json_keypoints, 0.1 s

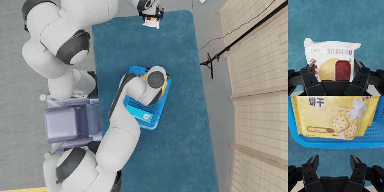R 479 277 164, 12 32 -94, -93 36 0, 60. L 452 582 193, 2 -9 -100, -98 21 -4, 66. Camera 387 51 1136, 0 9 -100, 100 -5 0
{"right": {"points": [464.9, 238.9, 276.9, 516.4, 262.6, 163.9, 441.9, 291.5, 164.2]}, "left": {"points": [449.4, 592.7, 312.6, 409.9, 591.0, 191.4, 494.3, 573.0, 194.9]}}

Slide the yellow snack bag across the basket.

{"right": {"points": [466.5, 237.3, 277.4, 518.5, 261.5, 164.6, 444.0, 290.6, 164.9]}, "left": {"points": [448.1, 593.2, 313.0, 409.0, 591.4, 191.7, 493.1, 573.7, 195.3]}}
